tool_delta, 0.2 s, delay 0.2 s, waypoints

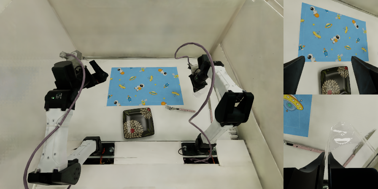R 356 729 462, -1 97 23, 96 -6 27, 6. L -216 518 404, 20 44 87, 89 -45 2, 95. Camera 853, 0 86 50, 100 0 0

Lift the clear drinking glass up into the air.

R501500494499502500494 L500499500500500500500
